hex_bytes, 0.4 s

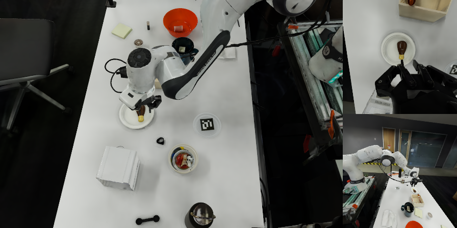R -109 933 490, -5 100 2, 99 5 13, 38. Camera 1012, 0 89 45, 100 0 0

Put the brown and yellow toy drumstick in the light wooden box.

8047FB7EB7F58077F892D
